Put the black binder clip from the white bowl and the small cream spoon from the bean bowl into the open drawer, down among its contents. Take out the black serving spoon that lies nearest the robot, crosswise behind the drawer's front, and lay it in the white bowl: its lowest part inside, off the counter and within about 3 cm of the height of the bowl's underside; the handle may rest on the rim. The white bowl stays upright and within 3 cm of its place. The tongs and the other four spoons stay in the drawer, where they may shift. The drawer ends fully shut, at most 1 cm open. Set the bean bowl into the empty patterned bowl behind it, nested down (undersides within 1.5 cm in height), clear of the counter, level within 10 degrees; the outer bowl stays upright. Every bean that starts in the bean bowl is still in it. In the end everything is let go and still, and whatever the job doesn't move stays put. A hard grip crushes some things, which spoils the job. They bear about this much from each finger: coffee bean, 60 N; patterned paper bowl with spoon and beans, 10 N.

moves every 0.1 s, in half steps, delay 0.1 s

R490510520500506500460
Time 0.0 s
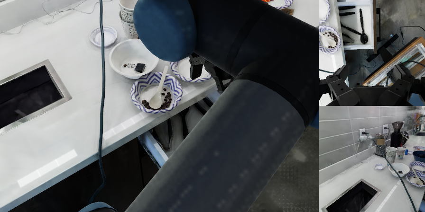C558 R525625336498600496553498415085

R479522540500514500460
R459542580501526499460
R442560613501538499490
R428576640501546499466
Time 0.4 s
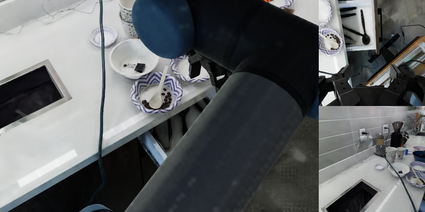C558 R522628342499600497547498412059

R417588658500552500480
R411594668500556500494
R407598672500556500494
R407598675501558499500
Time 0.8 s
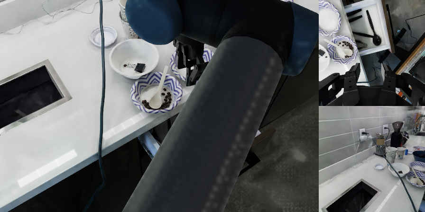C558 R513638361499600498527498404039

R407596675501558499500
R407598675501558499500
R408600674501558499500
R408606671501556499500
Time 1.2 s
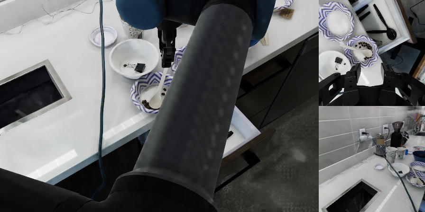C558 R504648380499600499506499400039

R411612668501554499500
R415620661501550499500
R420626652500546497500
R434616624500538497500
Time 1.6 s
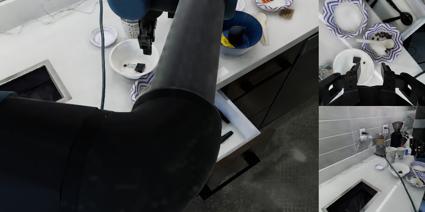C558 R492662403499600500480500402039

R447604598499530499500
R464574565500520500500
R478550539500512500500
R488528519500506500500
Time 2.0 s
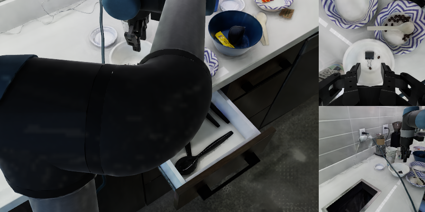C558 R486673414500600500469500405039

R493516507
R497510503
R497506500
R497506500
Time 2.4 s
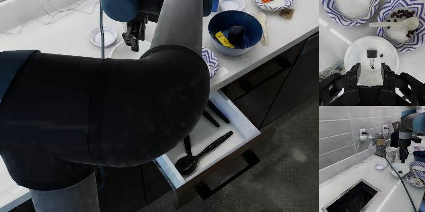C558 R486675415500600500468500405039

hold
hold
hold
hold
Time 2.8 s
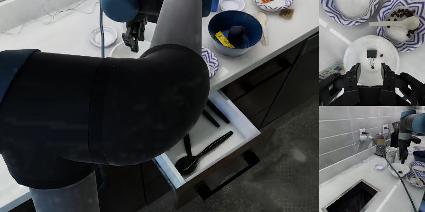C558 R485675415500600500468500405039

hold
R501522499
R501544499
R500578497
R498606496
R497624494
R497632494
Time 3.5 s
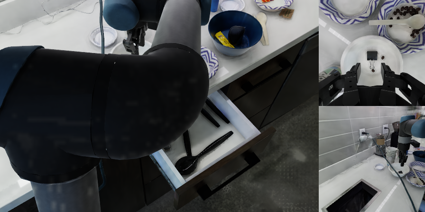C558 R485685415500600500468500405039

R497616494
R497598494
R498566496
R498542496
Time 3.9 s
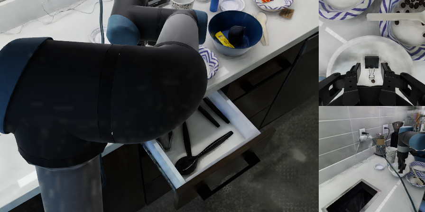C558 R485696415500600500468500405039

R498524496499500501461
R500512494499500501461
R500506494499500501461
R501504496
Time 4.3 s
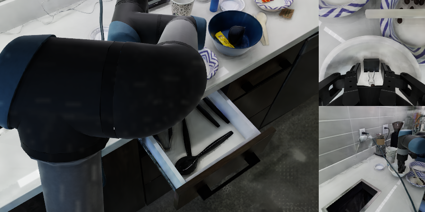C558 R485700415500600500468500405034

R500502497500498500472
R500502497499498499472
R500502497499500499472
hold
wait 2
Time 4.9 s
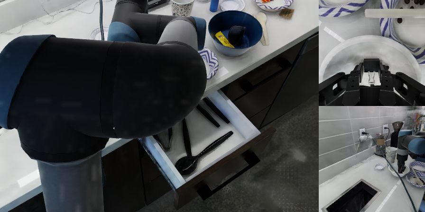C558 R485700415500600500468500405028

hold
R501476499
R501448499
R508404491
R515364489501500501490
R540358471504500501490
R565366453507500504490
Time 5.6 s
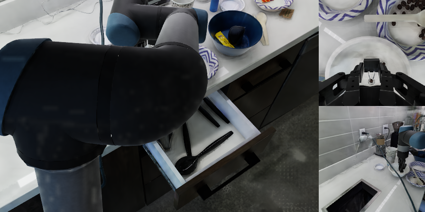C558 R486690413500600499468499405028

R600400426509500505490
R629432401510500507490
R651462383512500508490
R663482373513500507490
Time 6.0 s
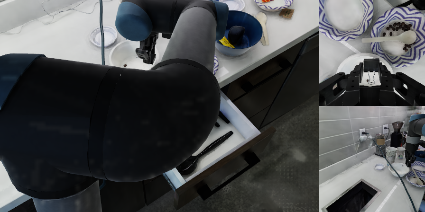C558 R496680406498600502468501405028

R669494367514500508490
R671502364514500508490
R665528371514500508490
R655552379513500507490
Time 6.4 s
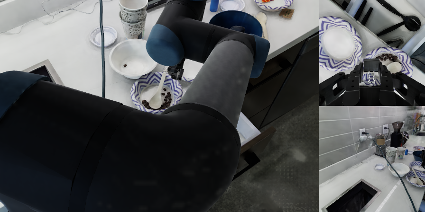C558 R516679391494600507468505405028

R628592403512500505490
R604624422510500504490
R570650450507500504490
R546668471506500503490
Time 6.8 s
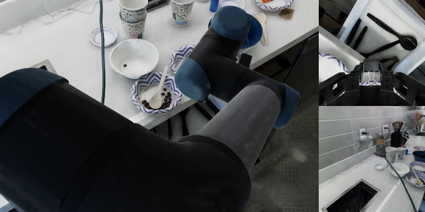C558 R534692377492599512468509406028

R528678488
R517684496
R510680501
R506674503
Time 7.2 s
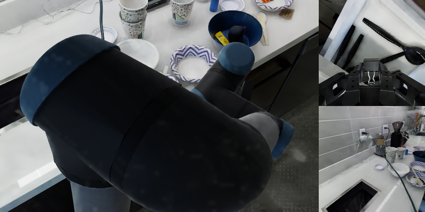C558 R537711376491599513467510406028

R503648503
R503622503
R501582501501498501514
R501550501501498501513
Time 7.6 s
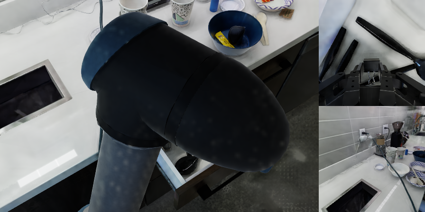C558 R537729377491599514467510406028

R503526500501500501513
R503512500501500501513
R503504500500500500511
hold
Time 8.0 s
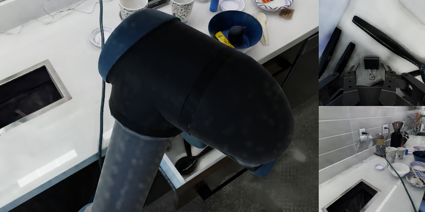C558 R537734377490599514468510406041

hold
hold
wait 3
R501496501
R500496503
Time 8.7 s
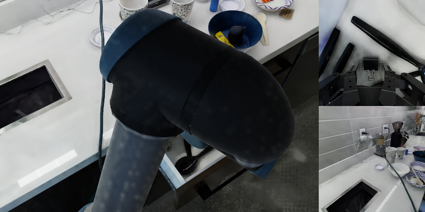C558 R537734376490599514468510406041

R500496503
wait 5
R501474493500496500500
R504448487500492500500
R502432472496468499483
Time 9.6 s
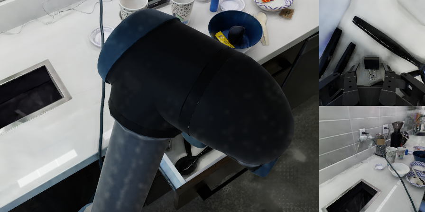C558 R538733377490599514468510406041

R498424455491446498483
R490434437484414494483
R487446426480390492490
R484456417477374492494
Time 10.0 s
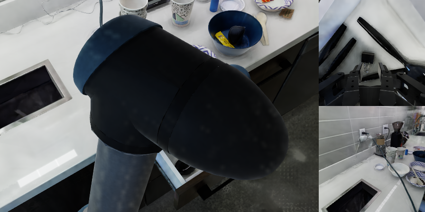C558 R537724371490599507493507400024

R484464414474364493500
R484472423477378492500
R486476435480394495500
R490484455487428496500
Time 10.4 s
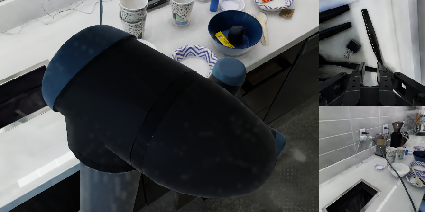C558 R535720363493600494540498408024

R493492469491454498500
R495498482494476500500
R495500487497488500500
R497502492497494500500
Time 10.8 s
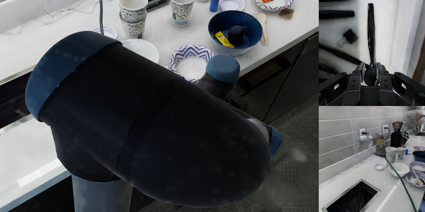C558 R535718359496599489560493420024

R495502493
R497504494
R498502496
R499502499
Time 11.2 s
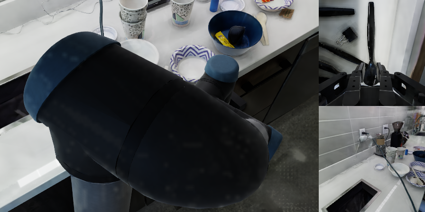C558 R535718358496599488562493422024

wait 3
R500528497
R498554493
R497584489
R497608486
